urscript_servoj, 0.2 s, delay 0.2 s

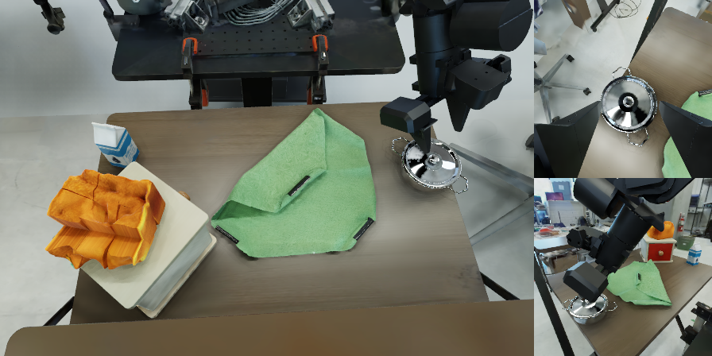R joints 34 129 95 -22 0 0, 461 311 94, 46 31 -83, 56 -83 0, 68. Camera 776 36 563, -45 0 -89, 0 100 0
servoj([0.5957, 2.2532, 1.6616, -0.3878, 0.0056, 0.0002])
rq_move(53)

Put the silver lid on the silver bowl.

servoj([0.5944, 2.2396, 1.6599, -0.4009, 0.0049, -0.0008])
rq_move(50)
